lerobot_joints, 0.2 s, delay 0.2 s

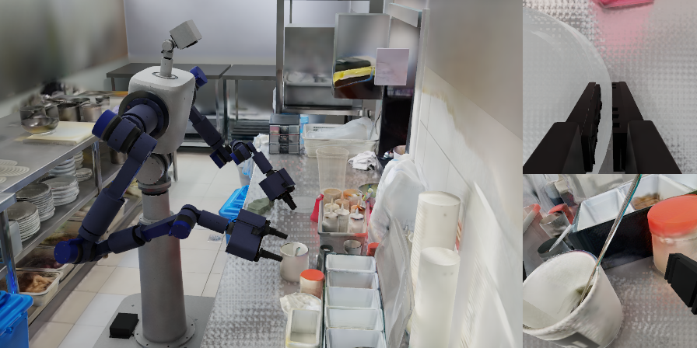R joints -112 80 119 -143 39 45 7, 454 -425 123, 94 1 -34, -10 -94 -31, 82. L joints 45 77 -20 -105 -4 75 -51, 468 103 23, 60 -29 -74, -43 -90 0, 6. Camera 539 -1776 843, -10 93 -34, 99 10 0
{"right_j1.pos": -111.9, "right_j2.pos": 79.5, "right_j3.pos": 119.2, "right_j4.pos": -143.0, "right_j5.pos": 38.9, "right_j6.pos": 45.4, "right_j7.pos": 6.7, "right_grip.pos": 100, "left_j1.pos": 45.0, "left_j2.pos": 77.4, "left_j3.pos": -19.5, "left_j4.pos": -105.0, "left_j5.pos": -4.2, "left_j6.pos": 75.4, "left_j7.pos": -50.7, "left_grip.pos": 7}

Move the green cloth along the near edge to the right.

{"right_j1.pos": -111.9, "right_j2.pos": 79.5, "right_j3.pos": 119.2, "right_j4.pos": -143.0, "right_j5.pos": 38.9, "right_j6.pos": 45.4, "right_j7.pos": 6.7, "right_grip.pos": 100, "left_j1.pos": 45.1, "left_j2.pos": 77.2, "left_j3.pos": -19.5, "left_j4.pos": -104.9, "left_j5.pos": -4.2, "left_j6.pos": 75.1, "left_j7.pos": -50.7, "left_grip.pos": 44}
